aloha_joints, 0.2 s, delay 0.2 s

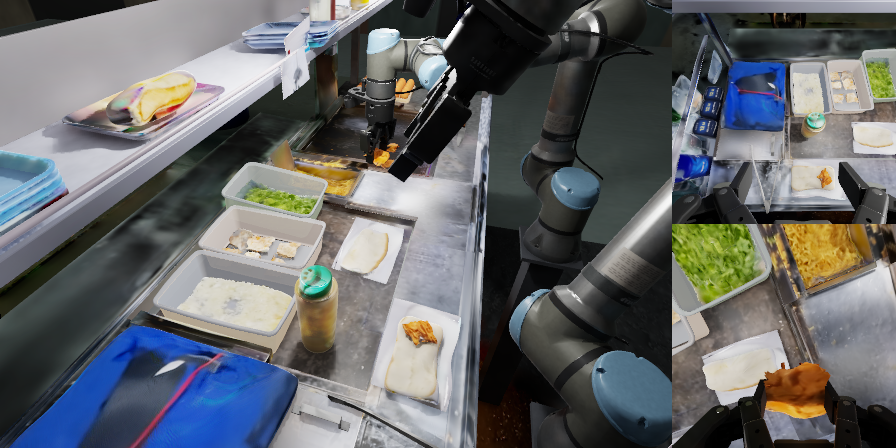R joints -70 -94 -98 -78 92 41, 526 -252 211, 0 0 -100, -37 -93 0, 59. L joints -52 -61 -87 -100 74 34, 375 332 526, 49 -1 -87, 0 -100 2, 88. Camera 321 747 740, 25 -76 -60, -95 -31 0
[-0.904, -1.060, -1.512, -1.750, 1.285, 0.592, 1.00, -1.222, -1.647, -1.716, -1.359, 1.598, 0.717, 0.67]

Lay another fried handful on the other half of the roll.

[-0.904, -1.060, -1.512, -1.750, 1.285, 0.592, 1.00, -0.849, -1.807, -1.660, -1.263, 1.594, 0.377, 0.66]
